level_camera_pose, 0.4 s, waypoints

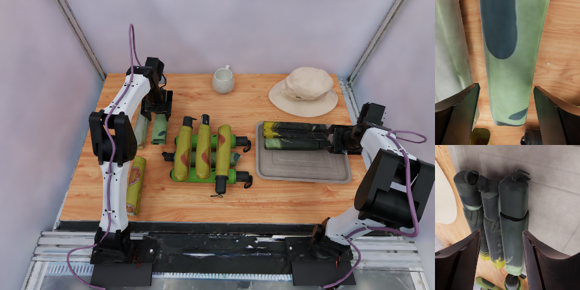R 395 781 474, 6 88 47, -8 47 -88, 47. L -249 799 600, -6 97 24, 100 6 0, 63. Camera 859, -1 86 51, 100 2 0
R599695368506588547492547412047 L438700400494597524600506500063

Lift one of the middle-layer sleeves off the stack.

R578681366505563578498578437046 L445684390497594533600503502064
